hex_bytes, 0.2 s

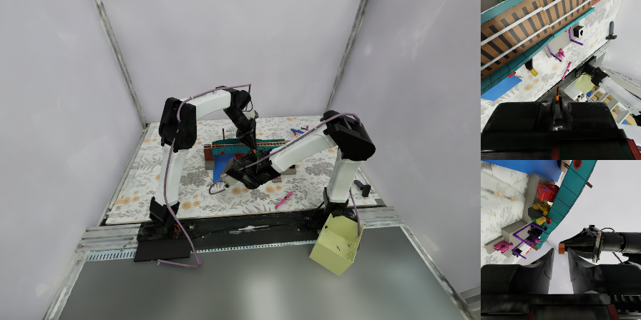R 48 553 617, -12 36 93, -53 -81 25, 29. L 60 545 662, 57 81 -10, 79 -58 -21, 7. Camera 707, 0 69 73, 100 0 0

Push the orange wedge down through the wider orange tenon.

800800800800800800FFF800800800800800800FFF
